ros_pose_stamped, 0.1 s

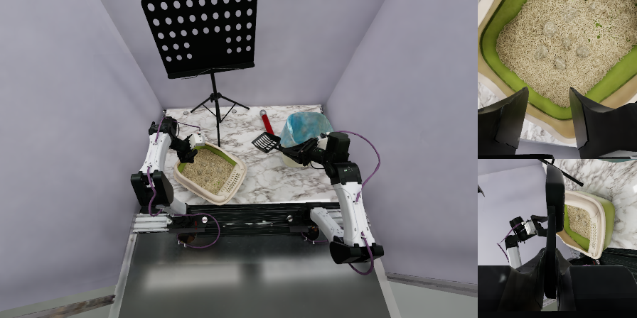R 221 -173 319, 66 60 -44, -33 -30 -90, 12. L 291 273 171, 12 -52 -85, -97 -26 2, 56. Camera -156 27 961, 47 1 -88, -2 -100 -2
right_pose: {position: {x: 0.2215, y: -0.1729, z: 0.3193}, orientation: {x: -0.776, y: 0.344, z: -0.214, w: 0.482}}
right_gripper: {position: 0.0118}
left_pose: {position: {x: 0.2908, y: 0.2728, z: 0.1705}, orientation: {x: 0.765, y: -0.582, z: 0.212, w: 0.176}}
left_gripper: {position: 0.0561}

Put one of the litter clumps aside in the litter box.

right_pose: {position: {x: 0.2214, y: -0.1728, z: 0.3195}, orientation: {x: -0.776, y: 0.344, z: -0.214, w: 0.483}}
right_gripper: {position: 0.0000}
left_pose: {position: {x: 0.2920, y: 0.2606, z: 0.1811}, orientation: {x: 0.662, y: -0.663, z: 0.244, w: 0.250}}
left_gripper: {position: 0.0572}
